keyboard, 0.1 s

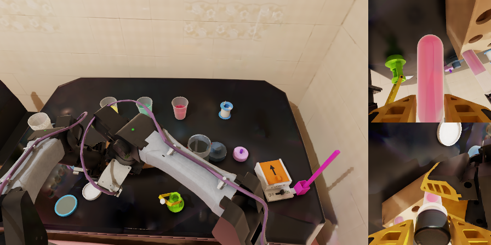R -175 586 340, -34 90 26, -87 -41 27, 30. L -200 645 360, 68 71 17, 3 -27 96, 22. Camera 788, 0 77 64, 100 0 0

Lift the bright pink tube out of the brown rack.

R> f1 w1 x30 L> a1 f1 w1 x22
